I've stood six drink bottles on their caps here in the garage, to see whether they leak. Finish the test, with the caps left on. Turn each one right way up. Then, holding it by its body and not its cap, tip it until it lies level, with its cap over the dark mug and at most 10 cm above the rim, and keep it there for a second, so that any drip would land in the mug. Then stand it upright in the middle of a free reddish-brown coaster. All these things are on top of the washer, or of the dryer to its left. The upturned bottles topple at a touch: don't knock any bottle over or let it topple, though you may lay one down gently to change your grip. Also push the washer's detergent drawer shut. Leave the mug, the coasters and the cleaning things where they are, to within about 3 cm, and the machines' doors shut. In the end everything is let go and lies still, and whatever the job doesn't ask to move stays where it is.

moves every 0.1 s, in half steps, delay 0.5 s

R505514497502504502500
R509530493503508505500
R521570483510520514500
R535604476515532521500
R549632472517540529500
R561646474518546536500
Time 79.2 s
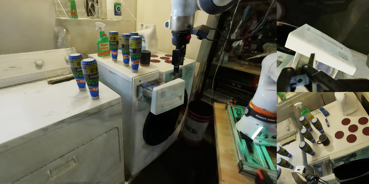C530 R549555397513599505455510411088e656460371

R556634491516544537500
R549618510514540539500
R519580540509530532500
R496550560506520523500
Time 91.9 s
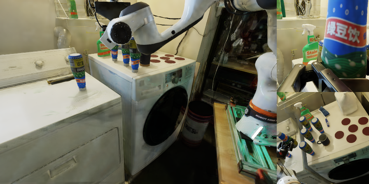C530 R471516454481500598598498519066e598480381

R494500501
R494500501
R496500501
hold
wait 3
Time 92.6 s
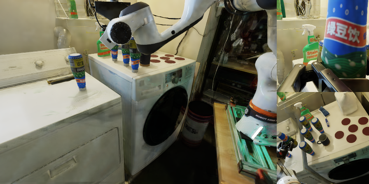C530 R470515454481500598598499519066e598480381

hold
R505496507496500510490
R510494512491502517490
R524486526479508541490
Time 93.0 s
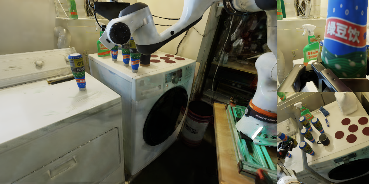C530 R470516454481500598598499519066e597481381

R538480541467514561490
R553474556457522584490
R562468565451526597490
R567470568448528603490
R567476568445530606490
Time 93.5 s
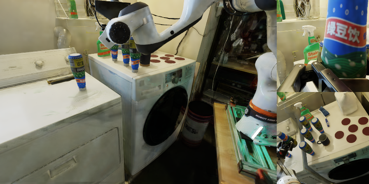C530 R470515454482500598598505518066e598480382

R568486566445534606490
R566496562445538606490
R567506560445544604490
R565512560446548602490
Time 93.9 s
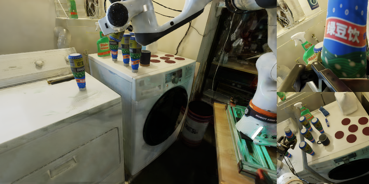C530 R477512463492514599589545501066e600479384

R567522560446552600490
R566528562446554598490
R569536561445558594490
R571540559446560592490
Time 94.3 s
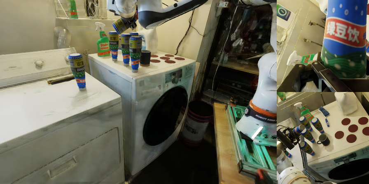C530 R487509474498537593551580469066e606475388

R572544555446564590490
R572546553446566588490
R571548549447570586490
R571550547447572586490
